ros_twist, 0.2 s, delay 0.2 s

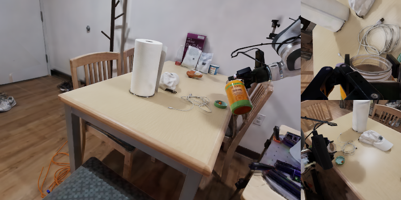R 409 -103 153, 75 45 -49, -7 -67 -74, 62. Camera 137 826 408, 58 -69 -43, -71 -69 14

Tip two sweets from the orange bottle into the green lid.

twist: {linear: {x: 0.038, y: -0.033, z: -0.113}, angular: {x: 1.30, y: 0.81, z: -0.88}}
gripper: {position: 0.022}
